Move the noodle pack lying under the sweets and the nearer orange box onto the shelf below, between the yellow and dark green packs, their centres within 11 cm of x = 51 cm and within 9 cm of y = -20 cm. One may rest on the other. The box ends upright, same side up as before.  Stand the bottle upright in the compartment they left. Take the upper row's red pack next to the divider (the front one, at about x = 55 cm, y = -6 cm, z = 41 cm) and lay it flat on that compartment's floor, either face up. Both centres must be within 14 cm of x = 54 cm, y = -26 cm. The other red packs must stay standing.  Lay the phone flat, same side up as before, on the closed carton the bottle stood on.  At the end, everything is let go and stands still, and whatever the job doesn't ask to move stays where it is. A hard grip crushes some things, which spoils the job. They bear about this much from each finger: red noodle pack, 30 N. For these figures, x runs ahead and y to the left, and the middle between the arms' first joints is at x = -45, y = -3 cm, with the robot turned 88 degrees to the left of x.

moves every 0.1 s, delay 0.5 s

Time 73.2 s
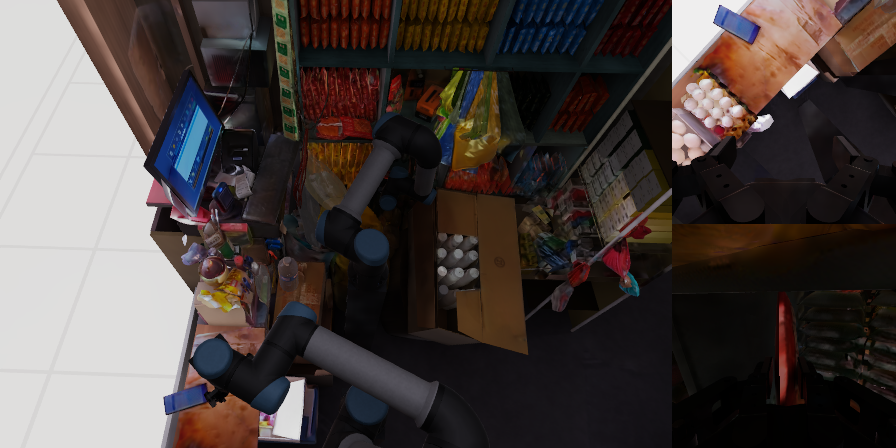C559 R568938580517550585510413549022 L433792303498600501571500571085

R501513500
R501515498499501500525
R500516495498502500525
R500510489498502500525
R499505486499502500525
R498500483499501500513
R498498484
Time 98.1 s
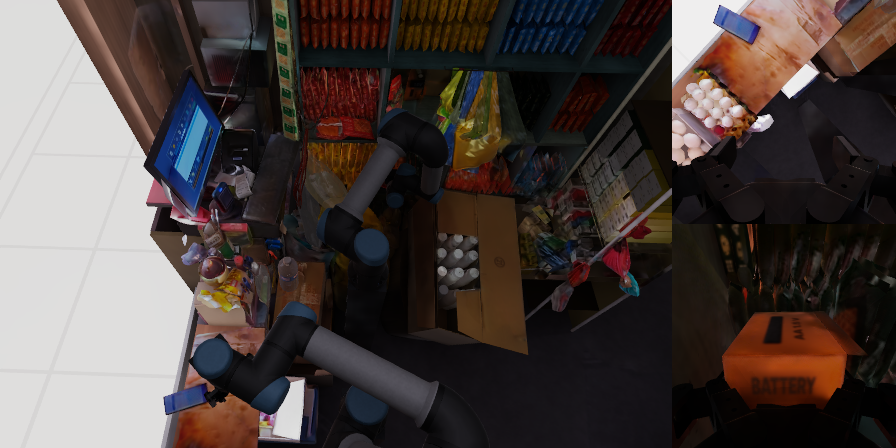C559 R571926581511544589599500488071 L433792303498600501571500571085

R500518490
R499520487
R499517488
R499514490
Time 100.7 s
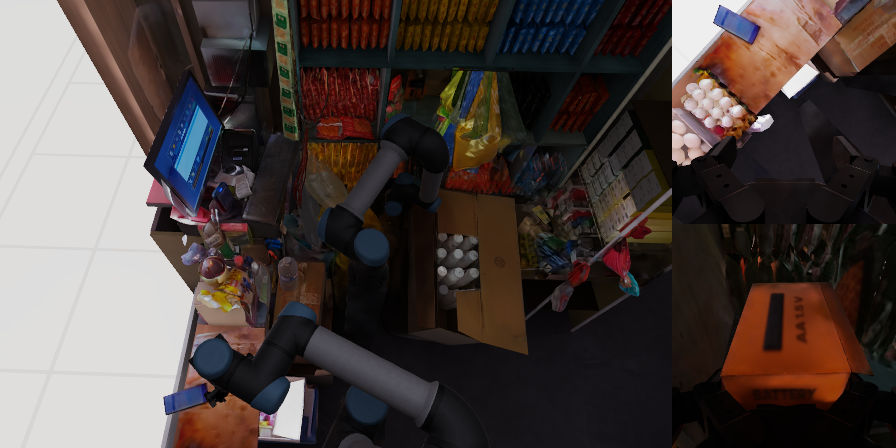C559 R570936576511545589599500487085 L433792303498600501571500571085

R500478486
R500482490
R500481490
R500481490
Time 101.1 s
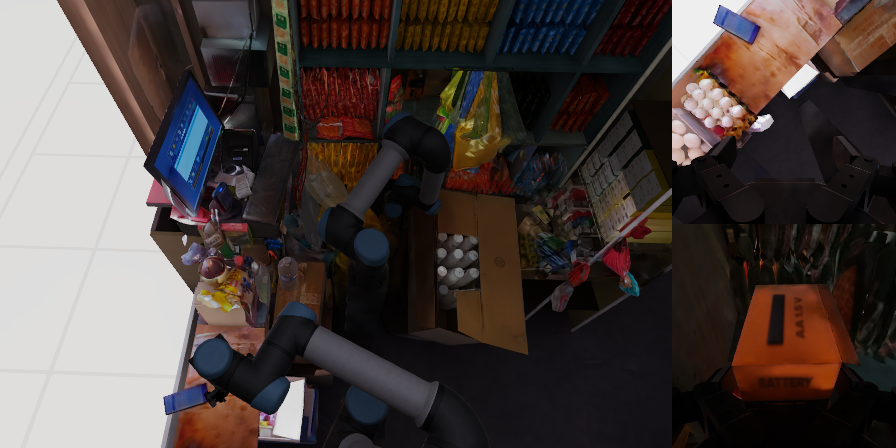C559 R569933572511545588599501487085 L433792303498600501571500571085

R500479489
R500478488
R500477487
R500478488
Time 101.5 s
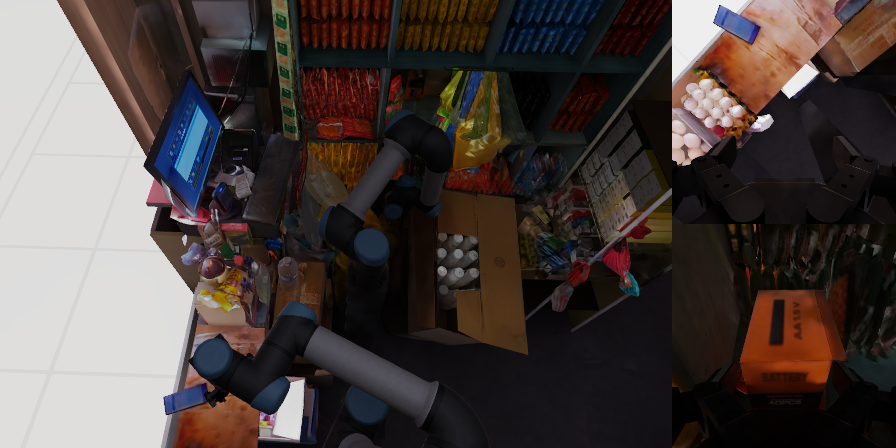C559 R569929568511545588599501487085 L433792303498600501571500571085

R501482491
R501486495
R502490499
R502493501
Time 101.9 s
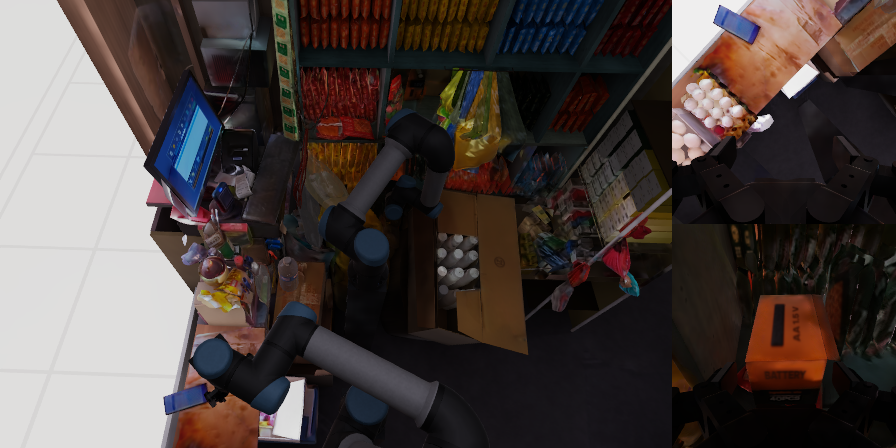C559 R568925565511545588599501487085 L433792303498600501571500571085

R502488501501500499460
R502483500501500499460
R501478498501500499460
R501479498
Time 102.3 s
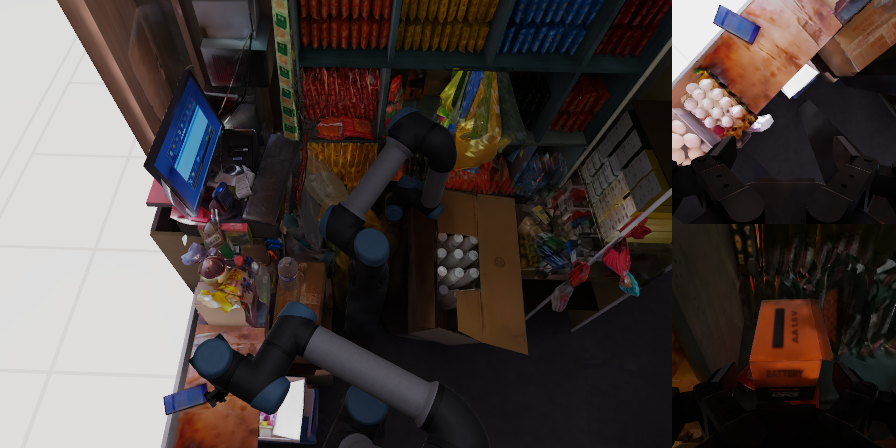C559 R568922562511545589599501487085 L433792303498600501571500571085

R501484498501500500468
R501489499501500500484
R501493500
R501496501
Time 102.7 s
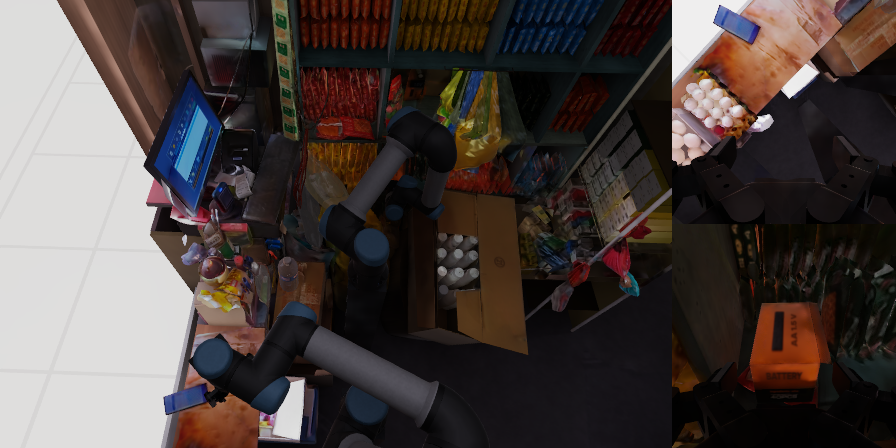C559 R568920561511545589599500487078 L433792303498600501571500571085

R501497501
R501497502
R501497502
R500498501
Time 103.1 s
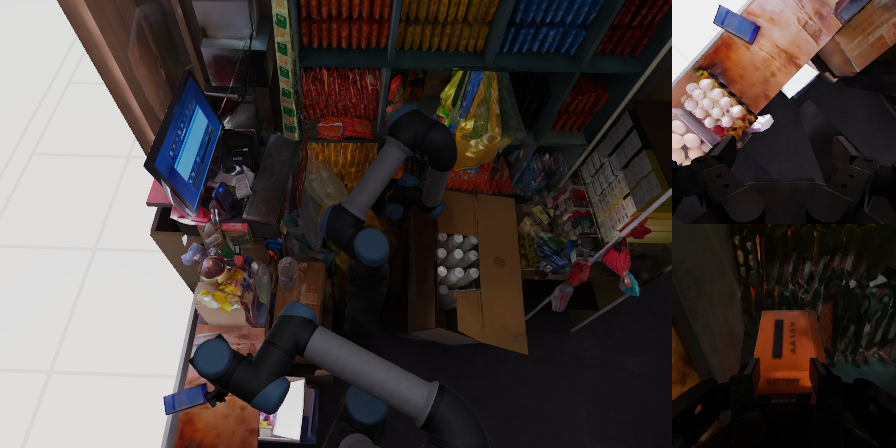C559 R568916561512544589599500487043 L433792303498600501571500571085

hold
hold
hold
hold
hold
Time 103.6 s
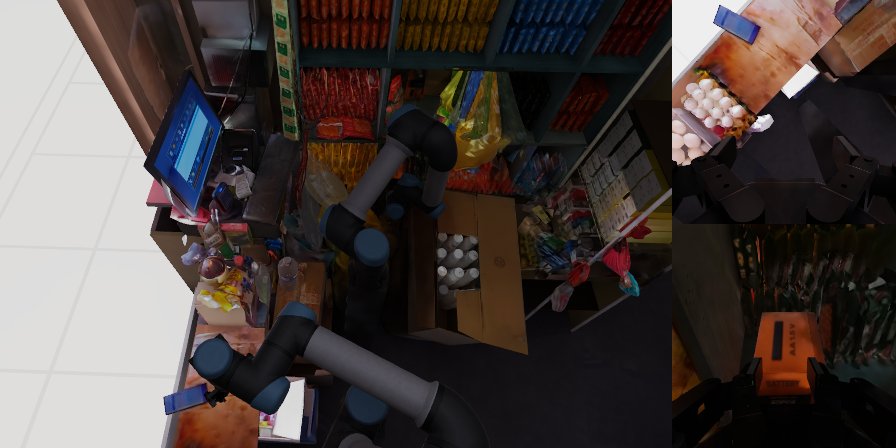C559 R568916561512544589599500487041 L433792303498600501571500571085

R499495501
R496478501500501498500
R492454501501503497500
R486426499502505495500
R478402494503507494500
R469384486504508493500
R461375475506510492500
R467402477505508494500
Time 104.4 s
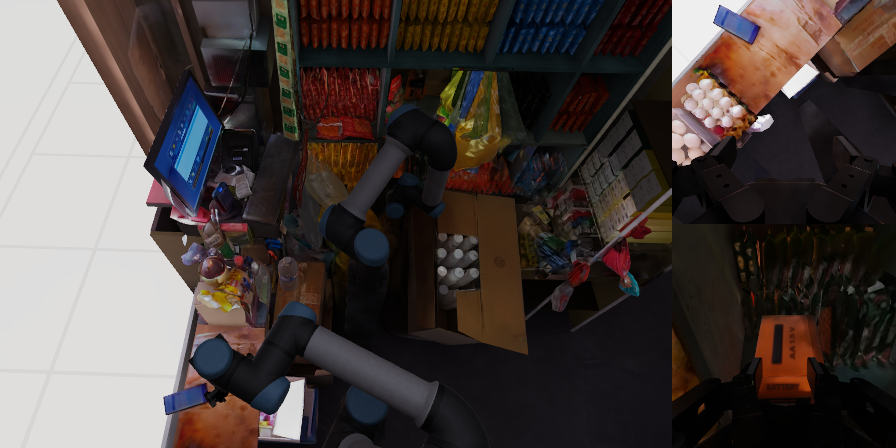C559 R568913561512544589599500487041 L433792303498600501571500571085

R464406468506508495500
R463412461506508495500
R462417456507508496500
R465427455507507496500
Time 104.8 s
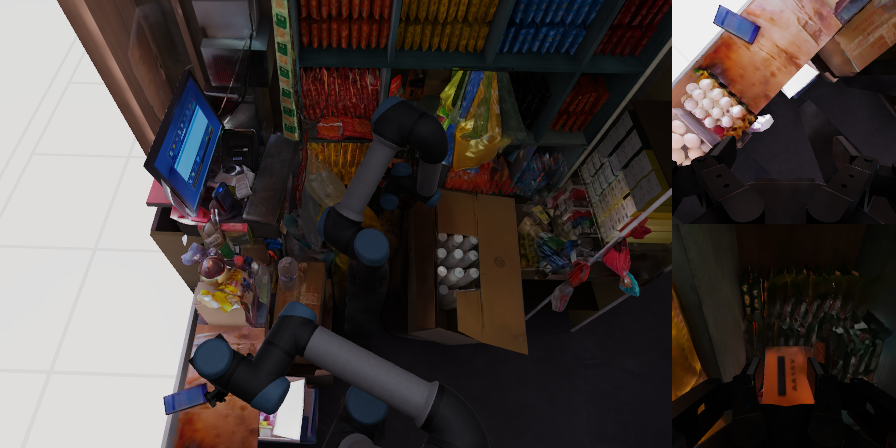C559 R564892560519541589598495482041 L433792303498600501571500571085

R472445462505506497500
R481465473504504498500
R489481484502502499500
R494491491
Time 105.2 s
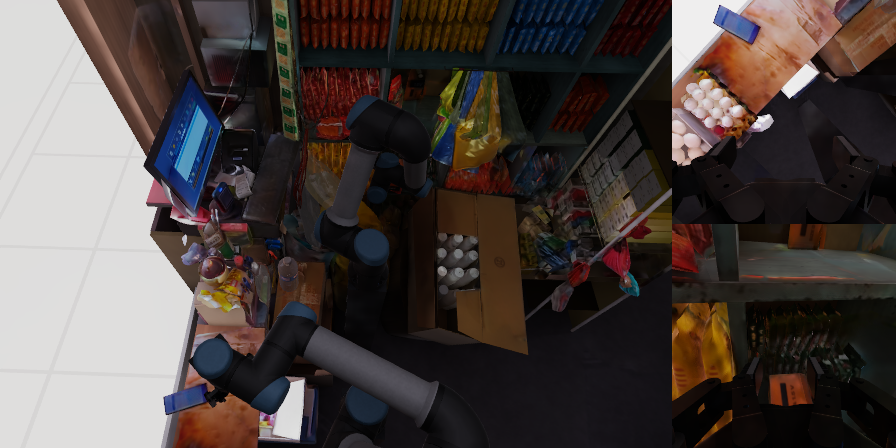C559 R555867553527535590596491474041 L433792303498600501571500571085

R497497496
R499499498
hold
R499497504
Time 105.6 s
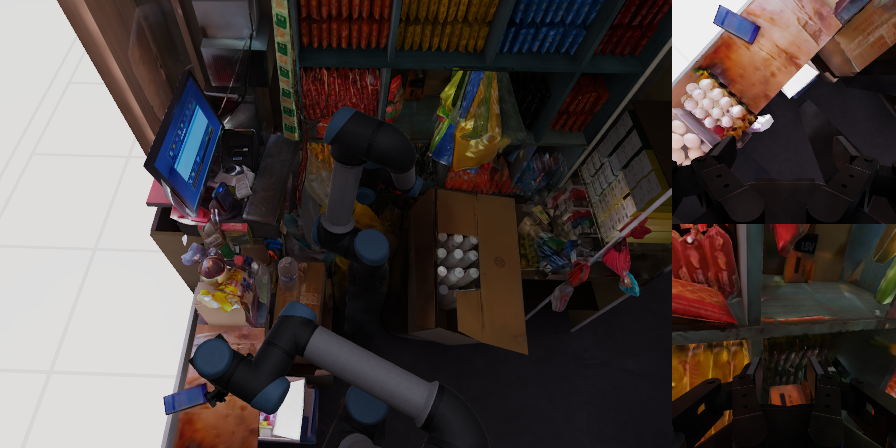C559 R548852544533530590595490469041 L433792303498600501571500571085

R498485516500501499500
R493465533500502497500
R485440549501503496500
R474416560502504494500
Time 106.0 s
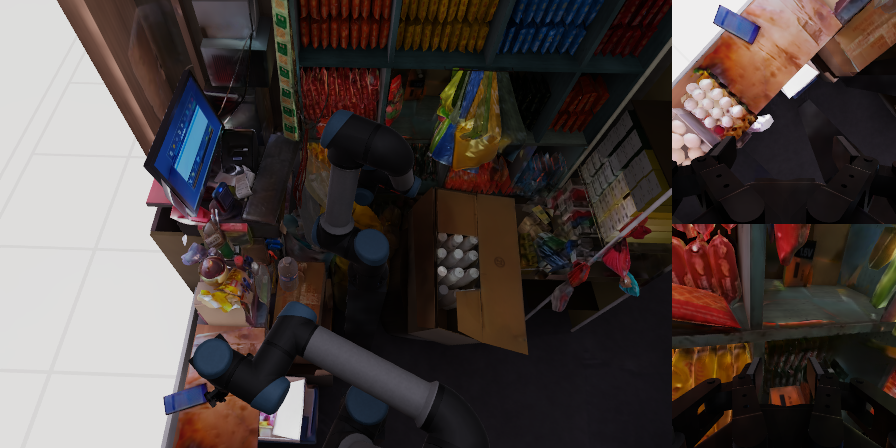C559 R547851543533529590594490469041 L433792303498600501571500571085

R462396562503505494500
R467414547502504495500
R460409539503504495500
R460414528503503496500
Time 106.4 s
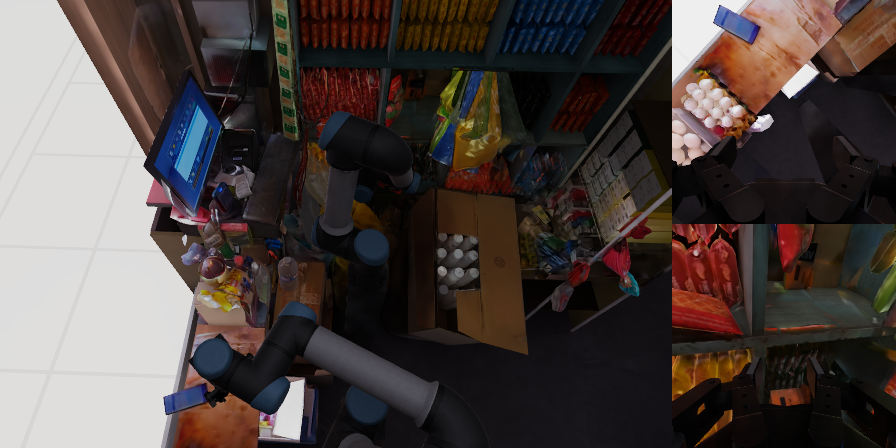C559 R546848546534529589594489468041 L433792303498600501571500571085

R464426521503503497500
R474446513502502498500
R484465508
R491481505
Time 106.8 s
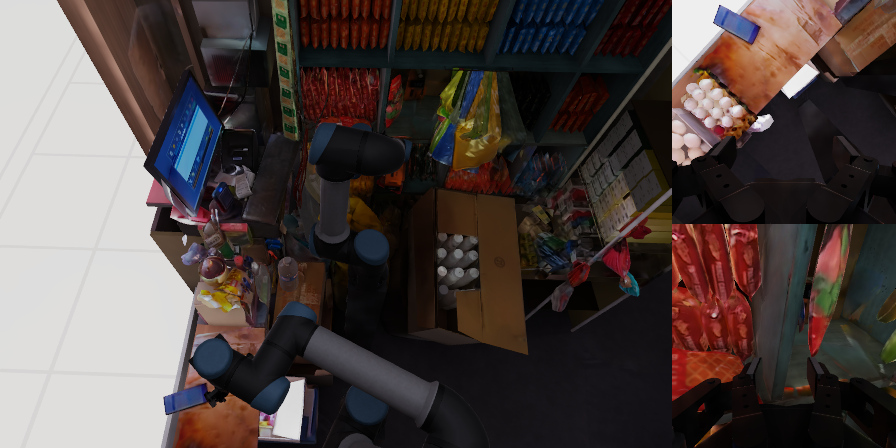C559 R540827560538526589592485464041 L433792303498600501571500571085

R496490503
R498494502
R499496502
R500498502
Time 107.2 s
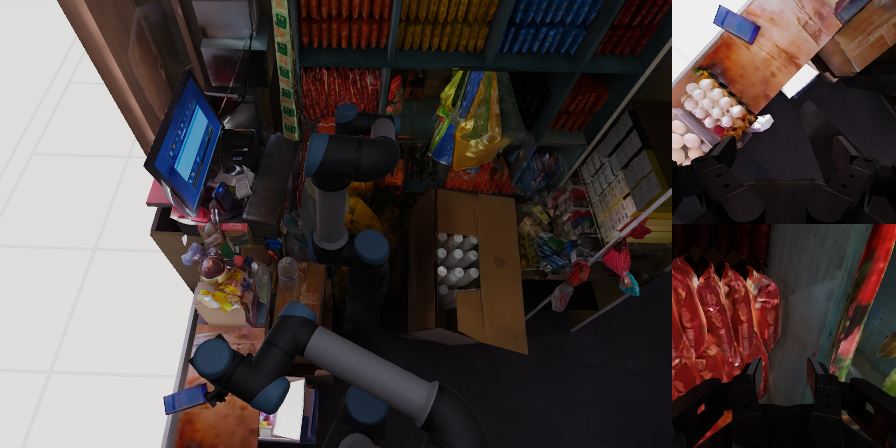C559 R532811565541524588591483462041 L433792303498600501571500571085

hold
hold
hold
hold
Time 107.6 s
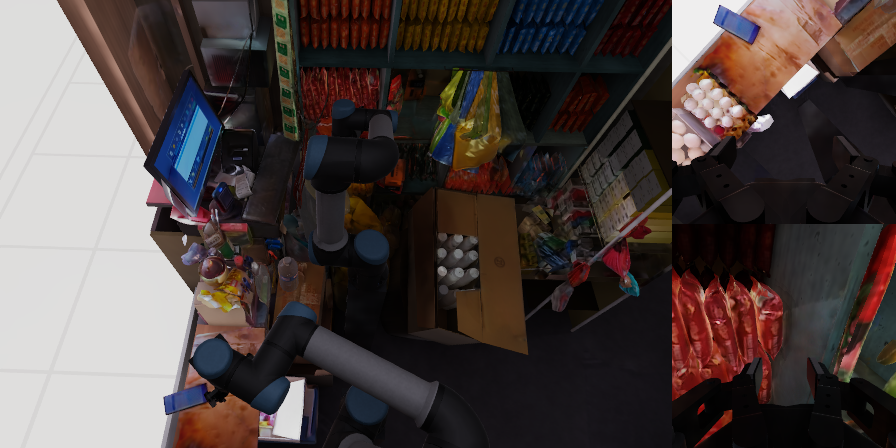C559 R530807565542523588591483462041 L433792303498600501571500571085

R502497508
R505488527500500499500
R508477550500501498500
R512468570500501497500
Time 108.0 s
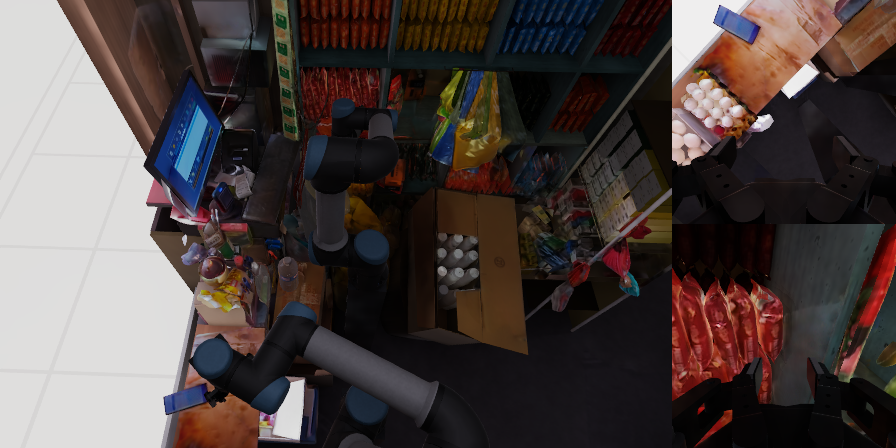C559 R530806566542523588591483461041 L433792303498600501571500571085

R513464578500501496500
R512469568499501496500
R509479549
R506488529
R504495515
R503499507
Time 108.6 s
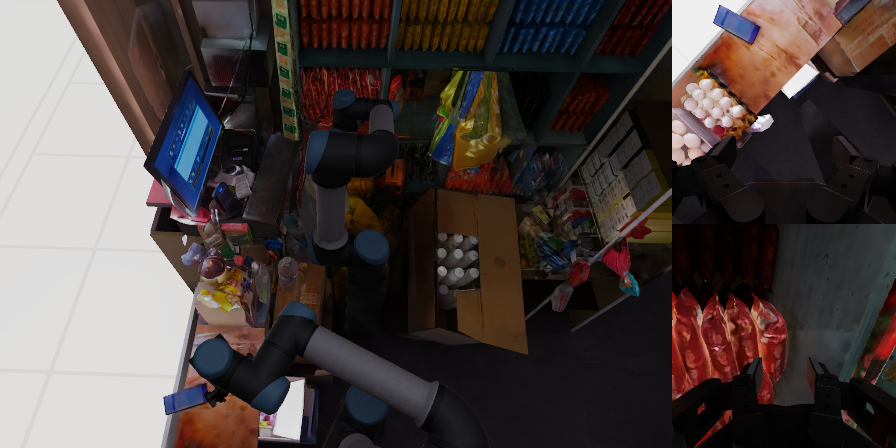C559 R531801576542522588590482461041 L433792303498600501571500571085

R502502503
R502503501
R502503500
R501502500
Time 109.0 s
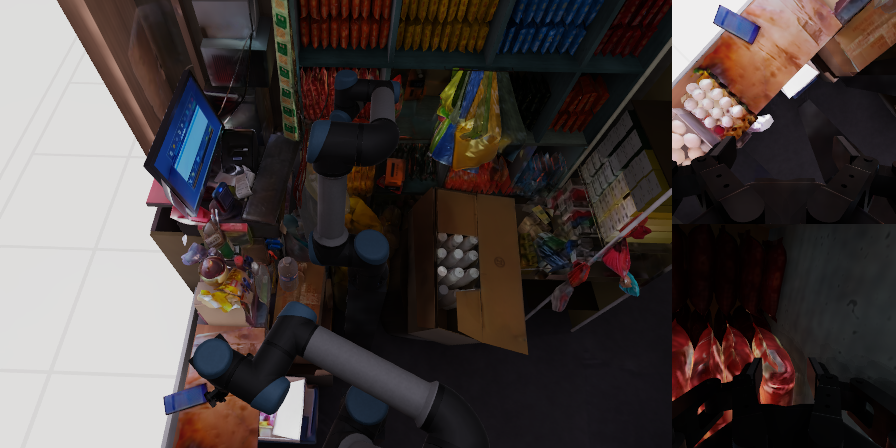C559 R533794590543521588590480461041 L433792303498600501571500571085

hold
hold
hold
hold
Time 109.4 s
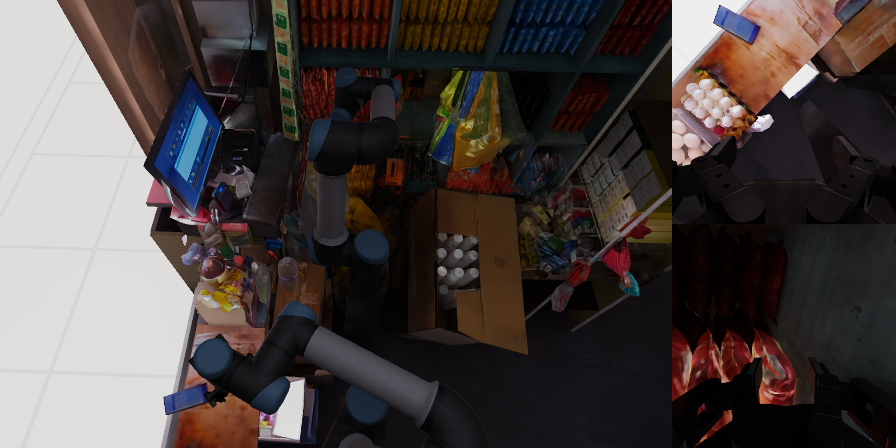C559 R533794591543521588590479461041 L433792303498600501571500571085

hold
R502501504
R504503508
R505504510
R504503509
R503502507
R502501504
R501500503
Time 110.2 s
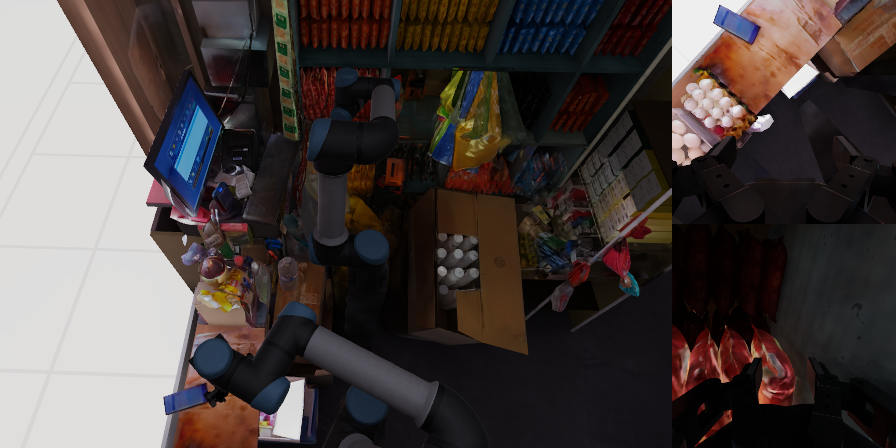C559 R534794591544521587589479461041 L433792303498600501571500571085

R500504502
R500507502
R500510501
R500512501
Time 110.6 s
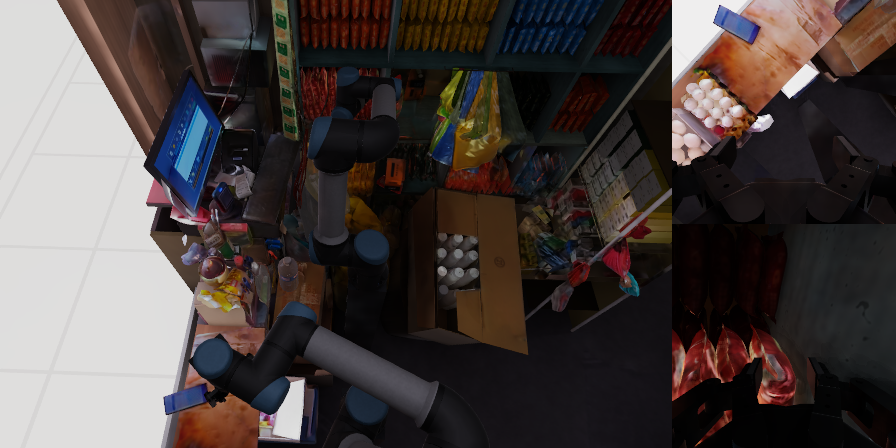C559 R535795593544521587589479460041 L433792303498600501571500571085

R500514501
R499515500
R499515500
R499515501
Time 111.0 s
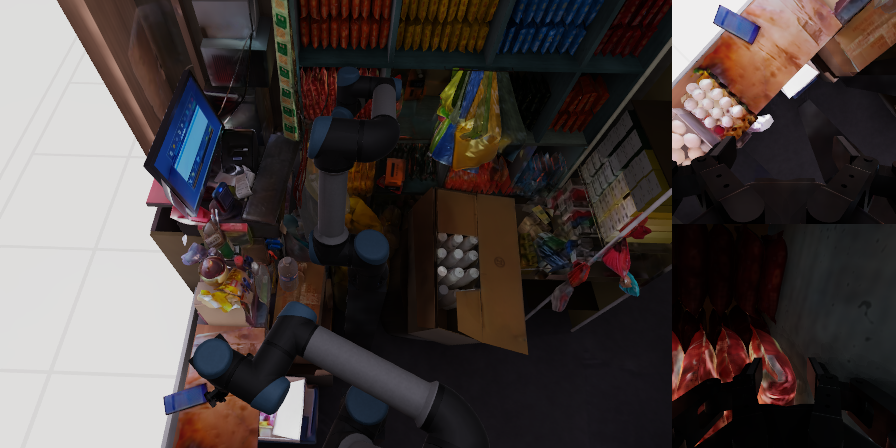C559 R535796594544521588589479460041 L433792303498600501571500571085

R499514501
R499514502
R499514502
R499515502
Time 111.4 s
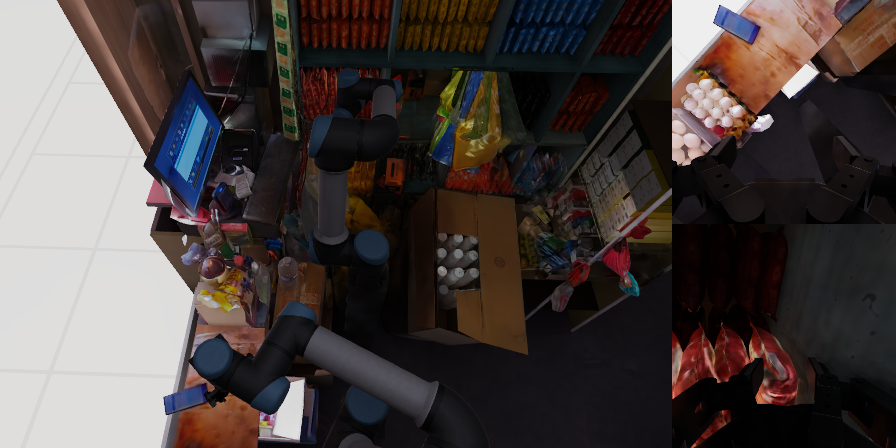C559 R535797594544520588589479460041 L433792303498600501571500571085

R499515502
R499514502
R499514502
R498514501
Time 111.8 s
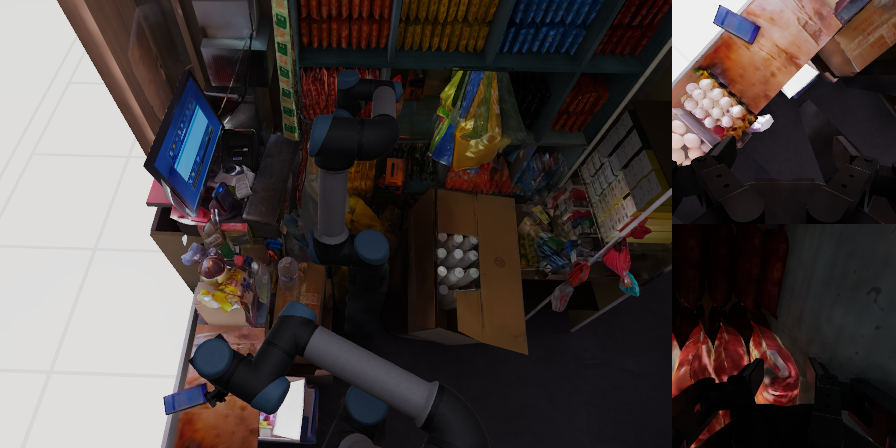C559 R535798595544520588589480460041 L433792303498600501571500571085

R498514500
R498514499
R498514498
R498514498
R498513497
R497513497
R497513497
R497512497
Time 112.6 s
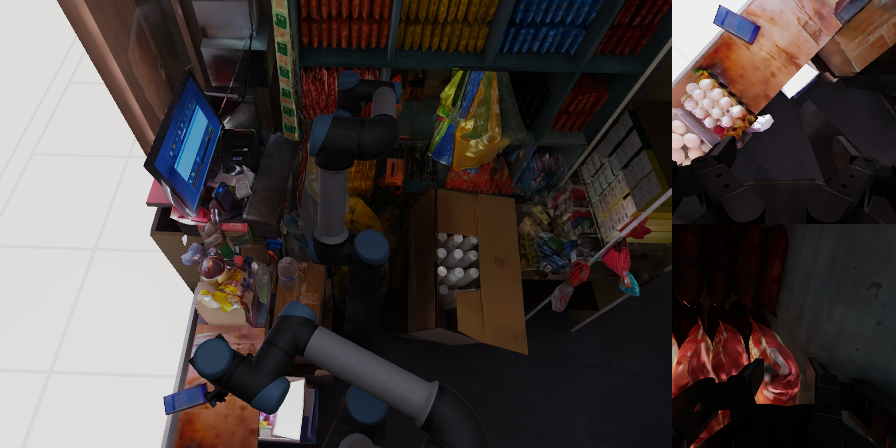C559 R536799595544519588589480460041 L433792303498600501571500571085

R497511497
R497511499
R497510500
R497510501
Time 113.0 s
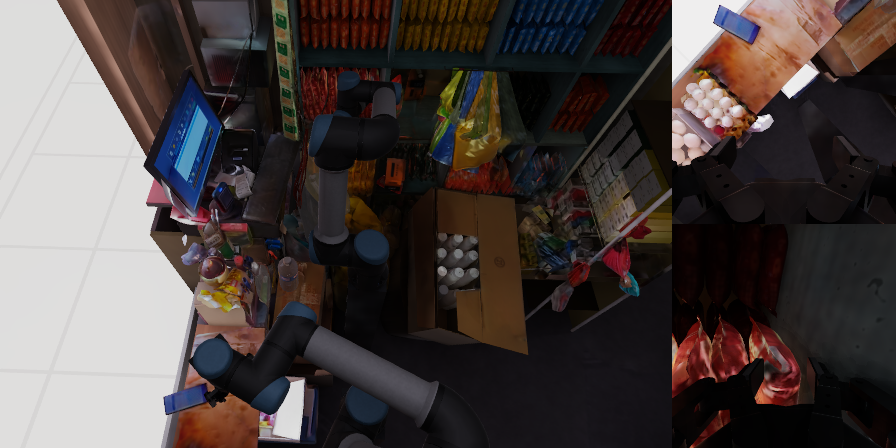C559 R536799595544519588589480460041 L433792303498600501571500571085

R497510502
R497510502
R497510502
R497510502
R497510502
R497510502
R497510502
R497510502
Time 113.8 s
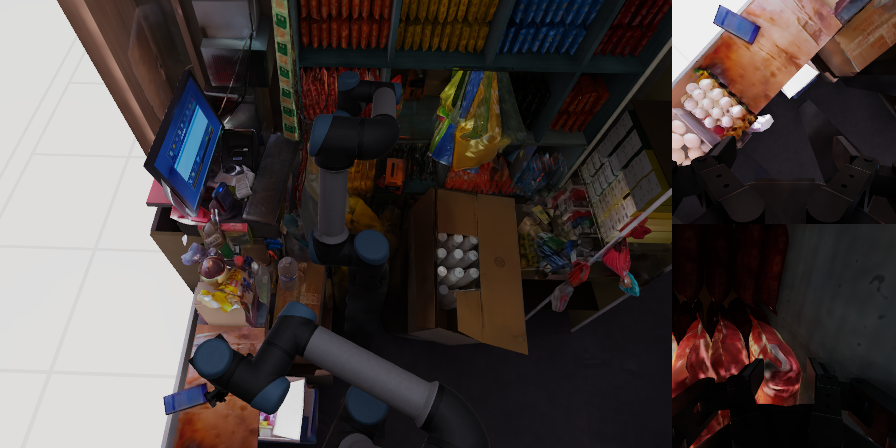C559 R536800595544520588589479460041 L433792303498600501571500571085

R497510502
R497510502
R497509502
R497509501
R497509502
R497509502
R497509502
R497509502
R497509501
R497509502
R497509502
R497509502
R497509501
R497509501
R496509500
R496509500
R495509499
R495509498
R495509498
R495509498
R495509498
R495509498
R495509498
R495509498
R495509498
R495509498
R495509498
R495509498
R495509498
R495509498
R495509498
R495509498
R495509498
R495509498
R496509499
R497509499
R498509499
R499509500
R499509500
R500509500
R500509500
R500509500
R500500500500500500500
hold
R500499499
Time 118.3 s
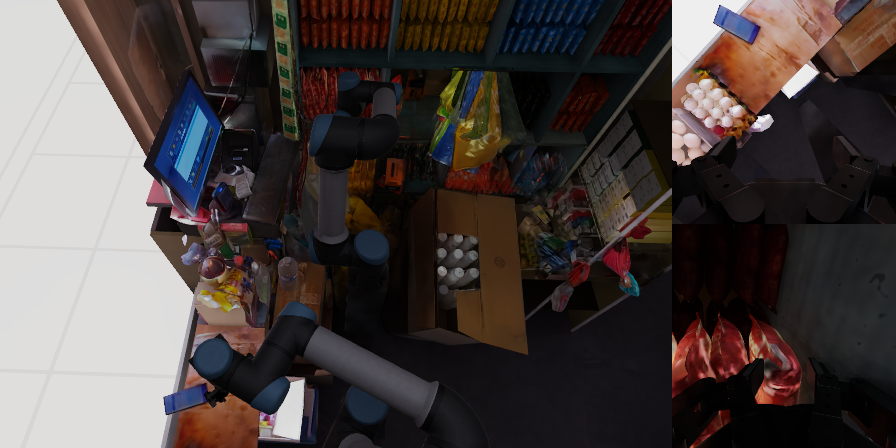C559 R536800595544520588589479460041 L433792303498600501571500571085

R500499498
R499499497
R499499497
R499499497
R499499497500500500495
R499499497500500500495
R499499497500500500495
R499499497
R499499497
R499499498
R499499498
R499499498
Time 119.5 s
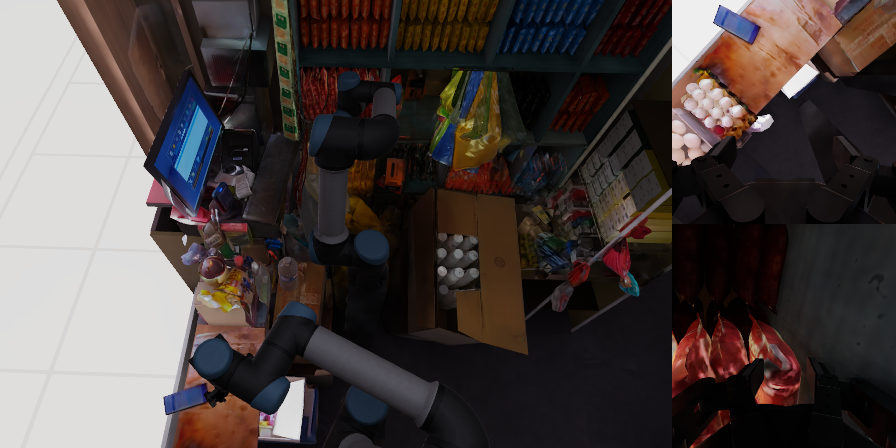C559 R536800595544520588589480460039 L433792303498600501571500571085

R499499498
R499499498
R499499498
R499499498
R499500498
R499501497499500500500
R500502497
R500503497498499501500
R500503498
R500504498
R499504498
R499504499
R499504499
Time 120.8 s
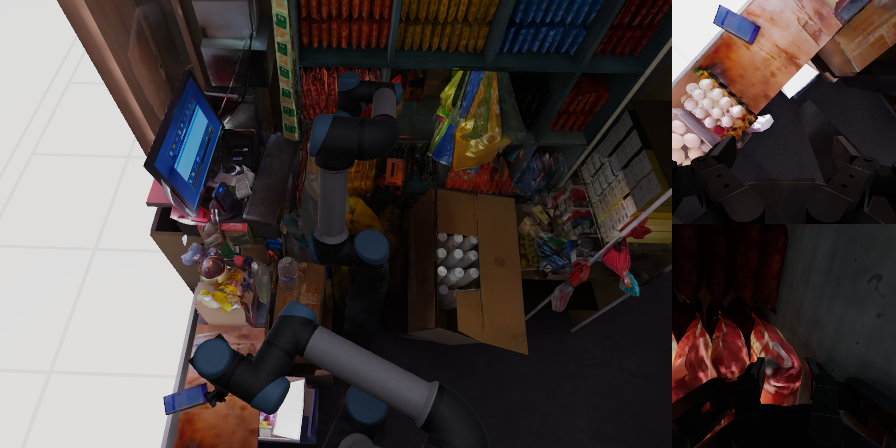C559 R536800594544520588589479460036 L433792303498600501571500571085

R499503498
R499503498
R499503498
R499503498
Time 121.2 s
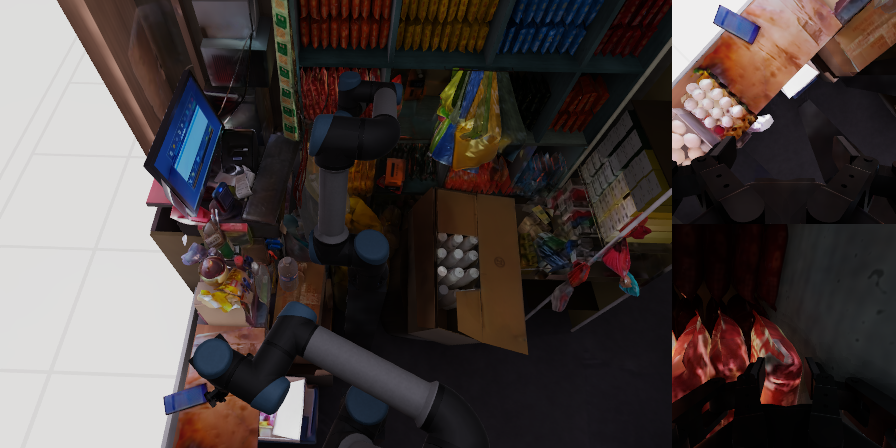C559 R536801594543521588590479460036 L433792303498600501571500571085

R499503498
R499503498
R499503498
R499503499
R499502499
R499502499
R499502499
R499502499
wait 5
R499499500501500500494
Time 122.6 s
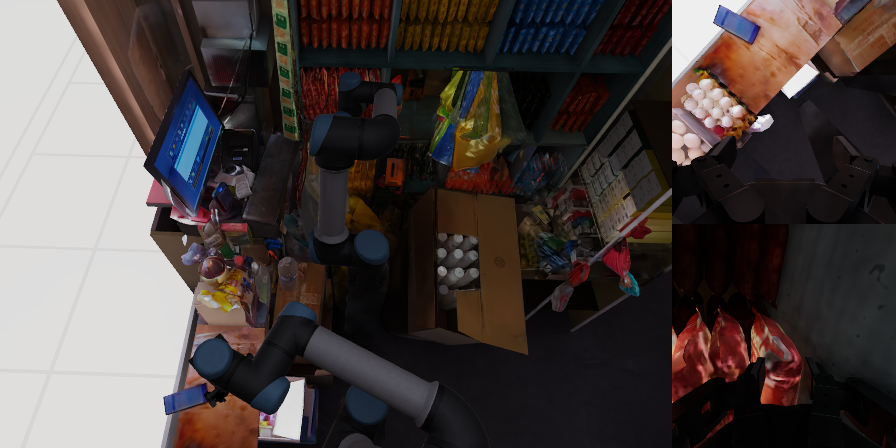C559 R536801594543521588590480461036 L433792303498600501571500571085

R498498499501500500494
R498498499501500500494
R498498499
R499497496
R499496494
R499495492
R500494491
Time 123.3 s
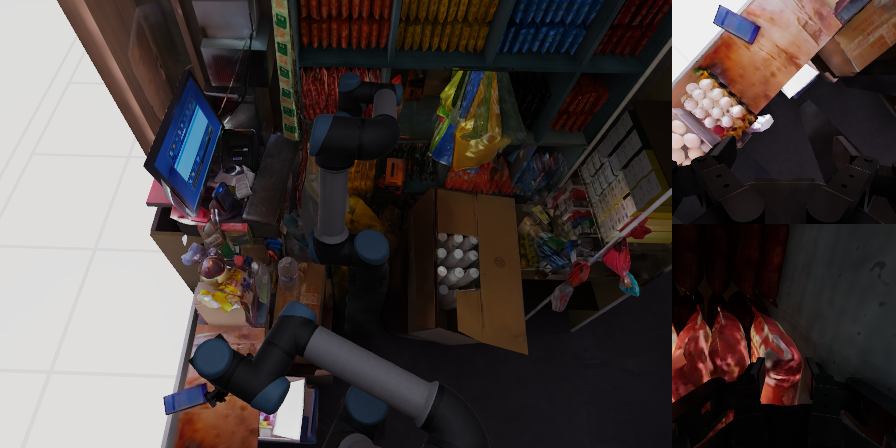C559 R536802594543521588590480461034 L433792303498600501571500571085

R500494492
R500495493
R500496493
R500497494
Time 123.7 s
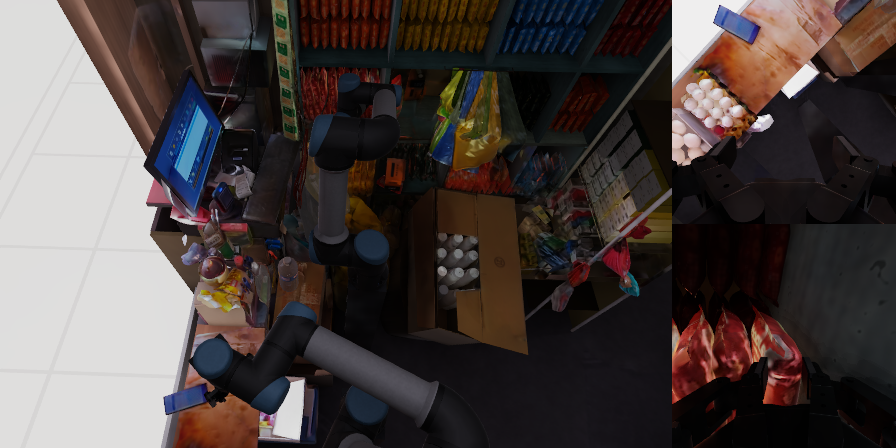C559 R535802593543521588590480461030 L433792303498600501571500571085

R501497494
R501497494
R501497495
R501497495
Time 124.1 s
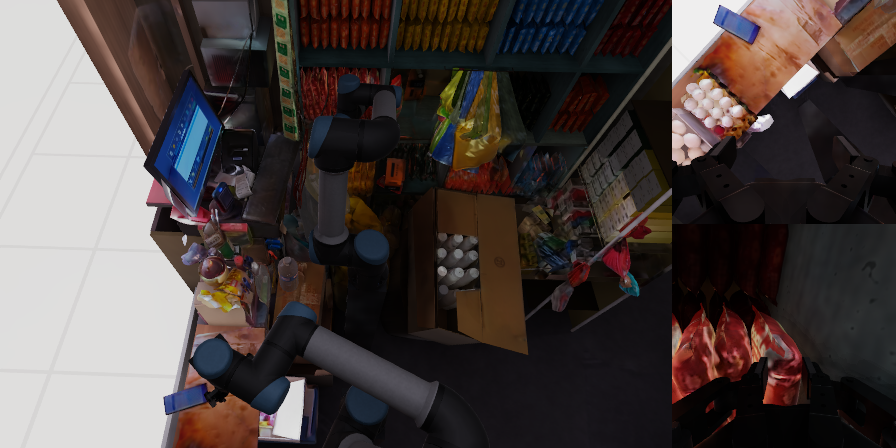C559 R535802591543521588590480461030 L433792303498600501571500571085

R501497495
R501497497
R501497498
R501497499
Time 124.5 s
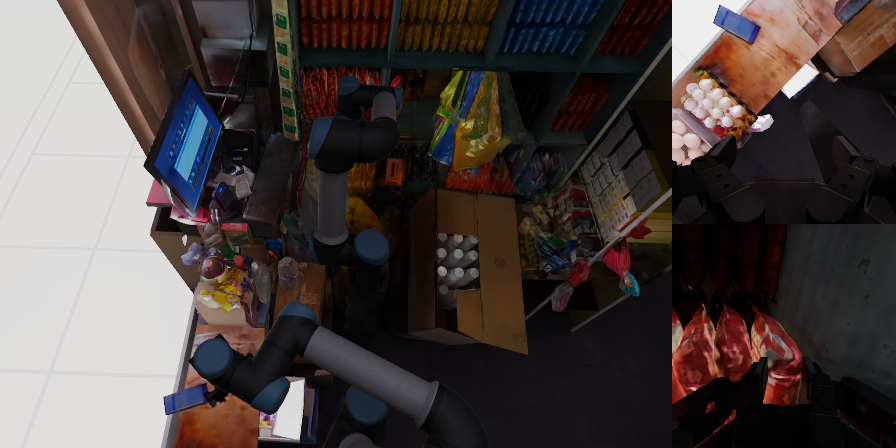C559 R535802590543521588590480461030 L433792303498600501571500571085

R501497499
R501497500500500500511
R500497500500500500511
R499497501500500500511
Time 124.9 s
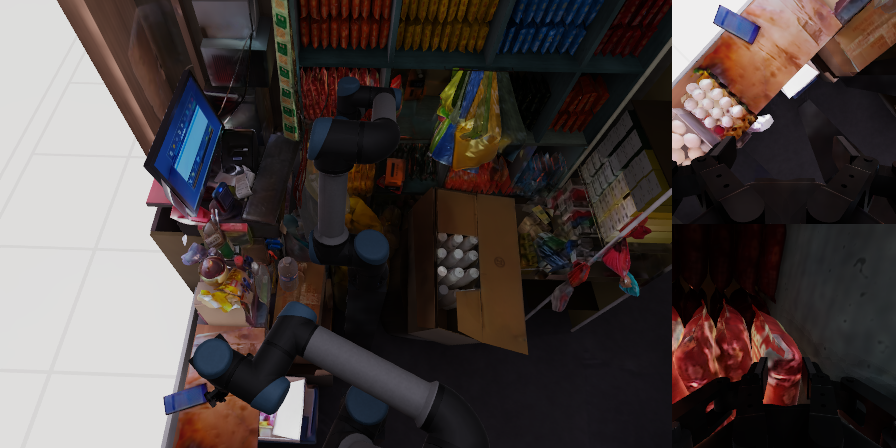C559 R535802589543521588590480461030 L433792303498600501571500571085

R499498501500500500511
R499498501
R499498502
R500499503
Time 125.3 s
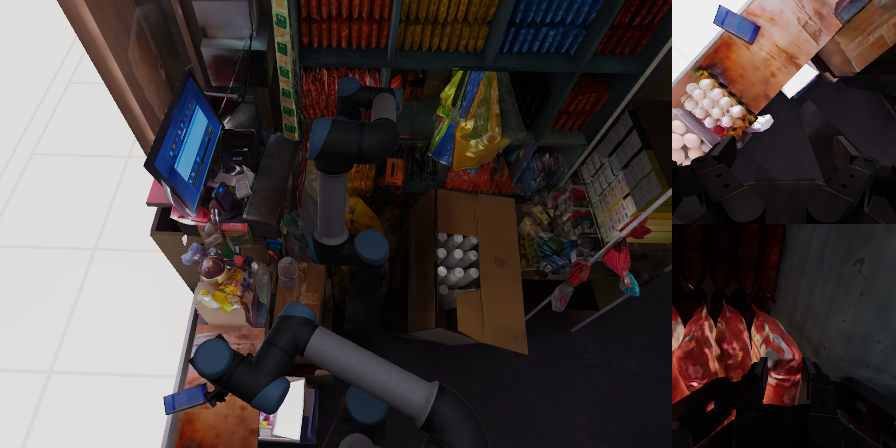C559 R535802589543521588590480461030 L433792303498600501571500571085

R500499504
R501500504
R501502504
R501503504
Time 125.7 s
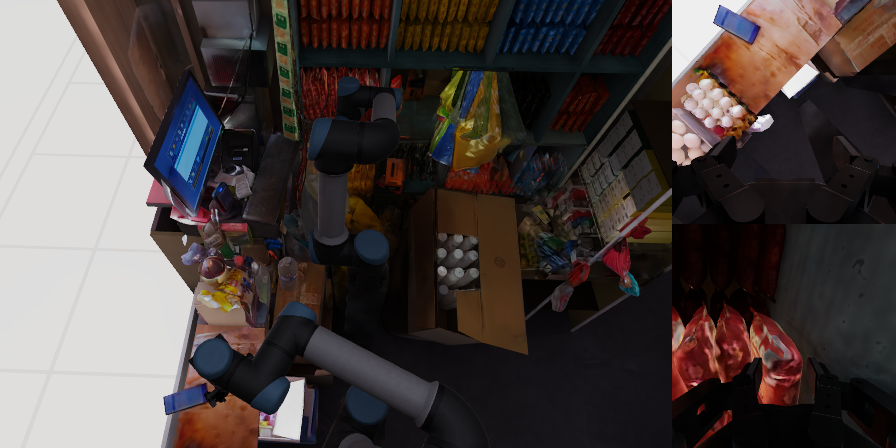C559 R535802589543521588590480461041 L433792303498600501571500571085

R501503503
R501503503
R501503502
R501503502
R501503501
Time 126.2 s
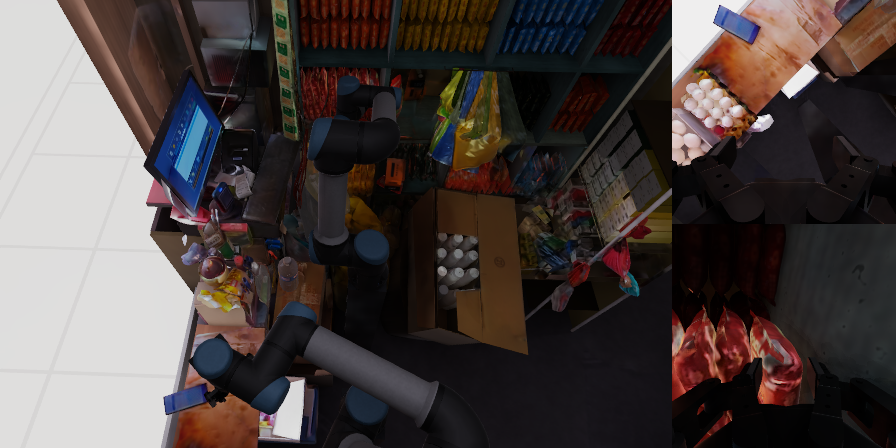C559 R535801589543521588590480461041 L433792303498600501571500571085

R501503501
hold
hold
hold
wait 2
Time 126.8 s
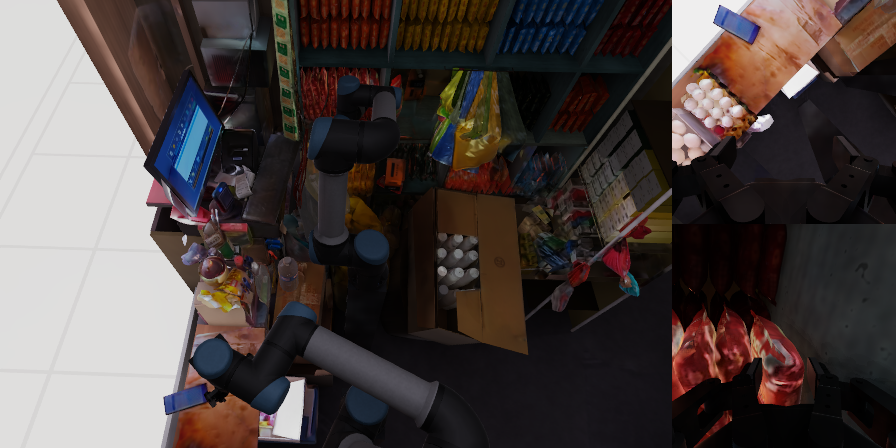C559 R535801590543521588590480461041 L433792303498600501571500571085

R500499500500500500492
R500499500500500500492
R500499500500500500492
hold
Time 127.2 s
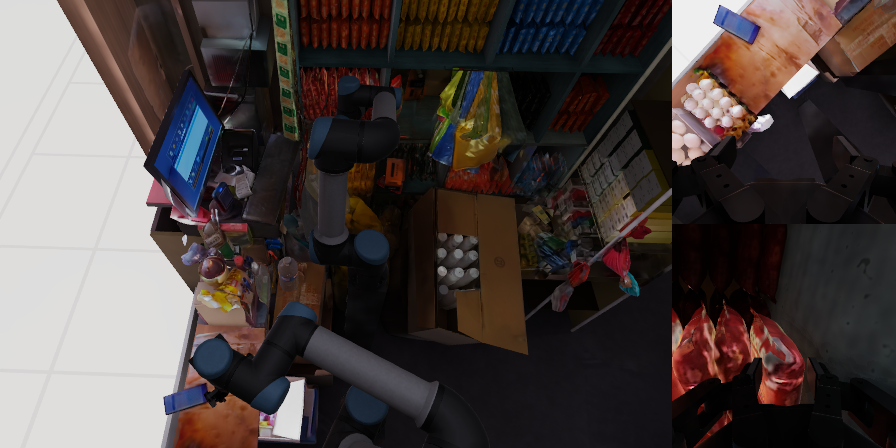C559 R535802590543521588590480461041 L433792303498600501571500571085

hold
hold
hold
hold
hold
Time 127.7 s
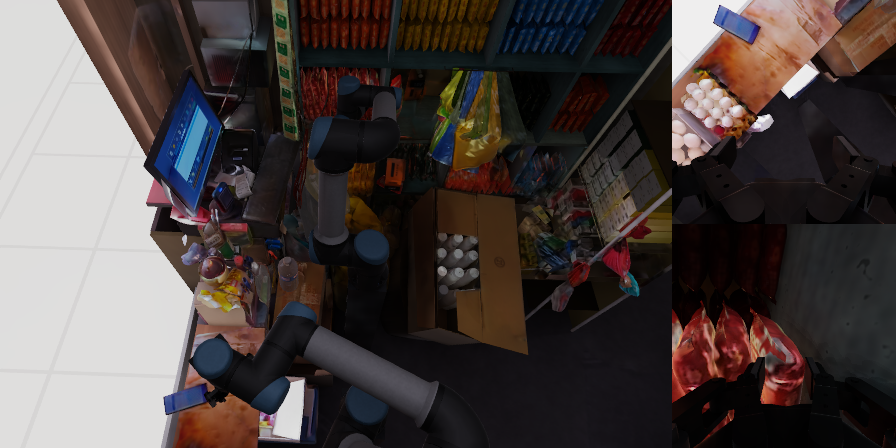C559 R535802590543521588590480461034 L433792303498600501571500571085

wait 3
R499497498
R498495496
R497492492
R497490489
R497492490
R497495492
R498497494
R498499496
R498500497
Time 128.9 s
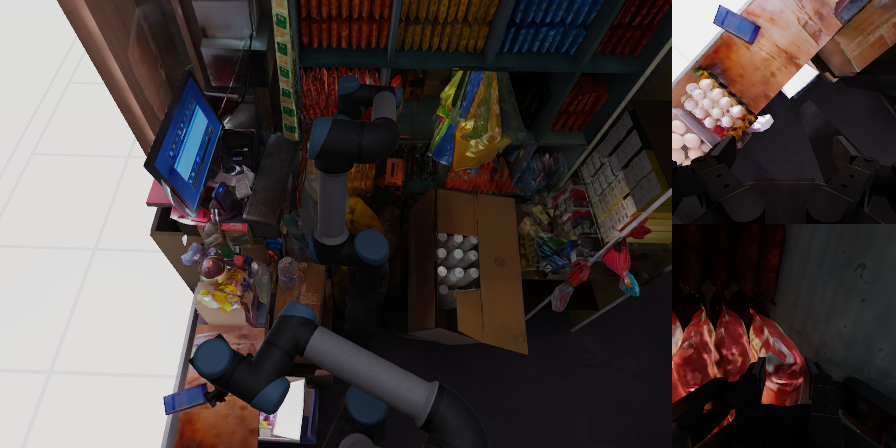C559 R535801589543521588590480461033 L433792303498600501571500571085

R498500498
R498500499
hold
hold
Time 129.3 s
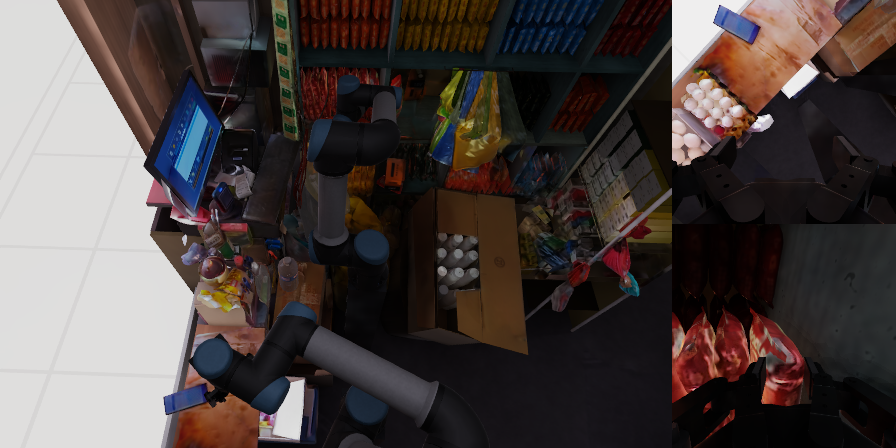C559 R535799588543521588590480461033 L433792303498600501571500571085

hold
hold
hold
hold
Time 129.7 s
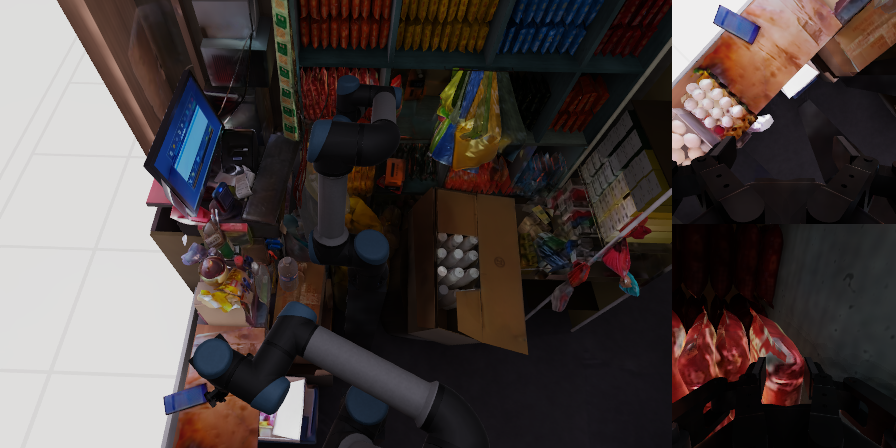C559 R534799587543521588590480461033 L433792303498600501571500571085

R500500493501501501500
R499499473501501505500
R497499445502502511500
R494501414503503517500
R492507388504505522500
R489515371505506525500
R491515397504505520500
R490521399504505520500
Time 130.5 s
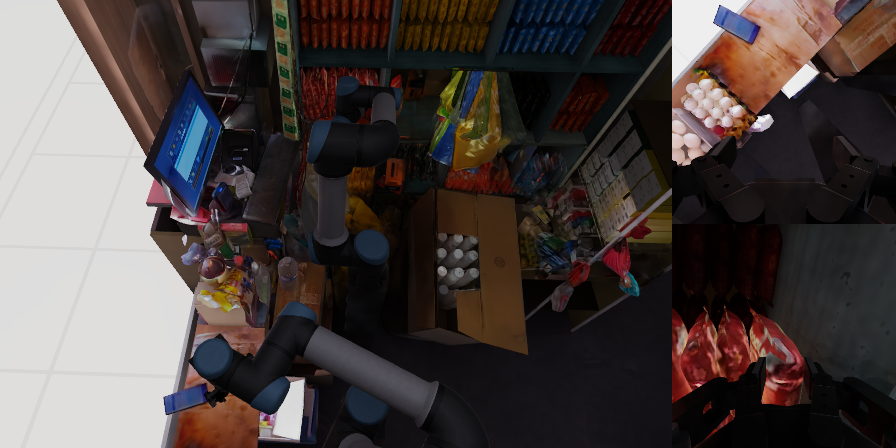C559 R534799585543522588590481460033 L433792303498600501571500571085

R491524410503504518500
R492522426502504515500
R495517447502503511500
R497511468501502507500
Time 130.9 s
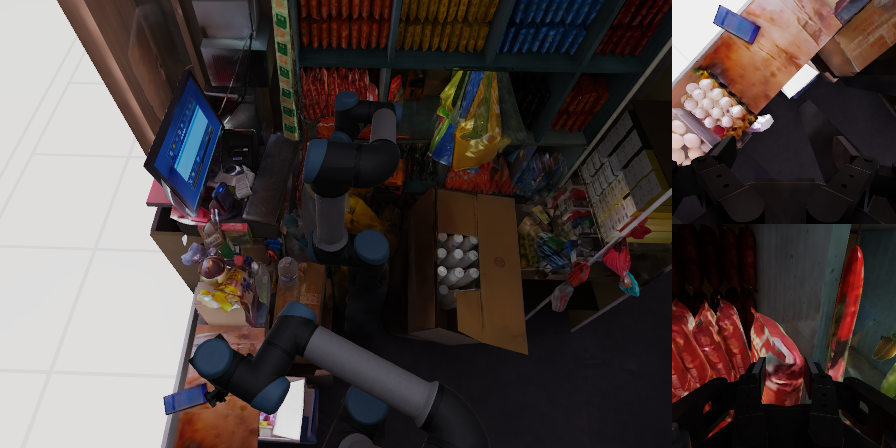C559 R532799565542525587591495458033 L433792303498600501571500571085

R499507483500501504500
R500504492
R500502496
R501501498
